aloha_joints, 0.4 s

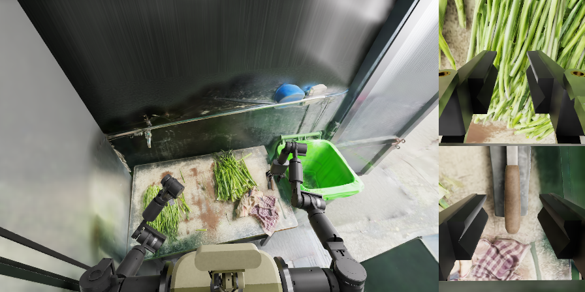R joints -27 88 106 -39 -14 100 -6, 597 -367 88, 0 0 -100, -9 -100 0, 44. L joints 35 98 -53 -76 -18 124 106, 471 301 76, 11 16 -98, -56 83 7, 26. Camera -60 30 1245, 64 -4 -77, -5 -100 1
[0.619, 1.704, -0.921, -1.331, -0.312, 2.168, 1.857, 0.33, -0.472, 1.537, 1.844, -0.674, -0.237, 1.750, -0.109, 0.56]

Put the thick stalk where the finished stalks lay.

[0.620, 1.806, -0.547, -1.291, -0.364, 2.094, 1.505, 0.36, -0.472, 1.537, 1.844, -0.674, -0.237, 1.751, -0.109, 0.59]
